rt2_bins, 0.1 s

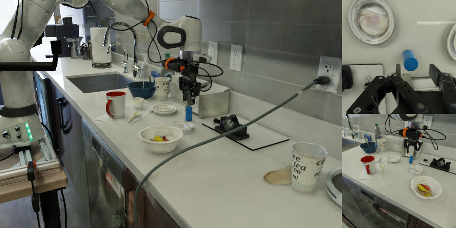R 637 -214 89, 0 1 -100, 1 100 1, 55. Camera -41 -1238 451, 47 82 -33, 87 -50 0

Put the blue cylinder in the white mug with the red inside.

0 128 128 128 128 127 128 96
